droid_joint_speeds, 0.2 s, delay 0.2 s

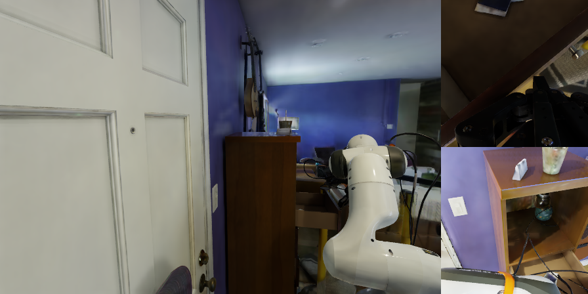R joints -81 37 -11 -85 43 124 92, 749 91 -427, 17 46 -87, 91 -42 -5, 0. Camera -625 97 100, 87 48 -13, 48 -88 -3

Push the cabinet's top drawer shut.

[0.01, -0.04, 0.16, -0.09, 0.16, 0.02, -0.18, 1.00]
